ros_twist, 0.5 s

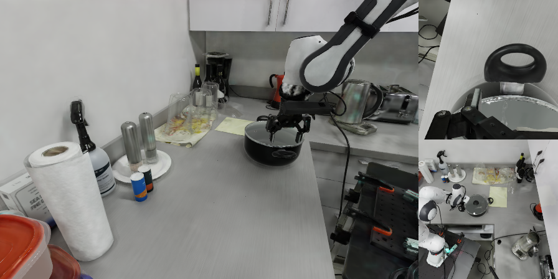R 450 -20 136, -1 2 -100, 78 63 0, 88. Camera 255 647 491, 56 -68 -47, -77 -64 1

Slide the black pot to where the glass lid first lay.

twist: {linear: {x: -0.011, y: 0.015, z: -0.007}, angular: {x: 0.00, y: 0.00, z: 0.00}}
gripper: {position: 0.088}
